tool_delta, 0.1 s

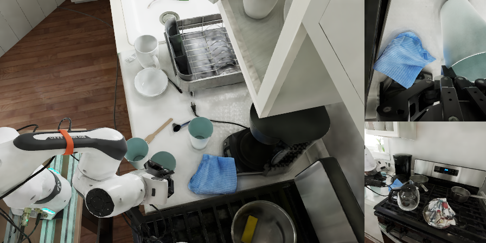R -42 1001 320, 43 78 45, -60 -12 79, 2. Camera 1136, 0 89 45, 100 0 0

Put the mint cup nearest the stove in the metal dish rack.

R500502498499501500498
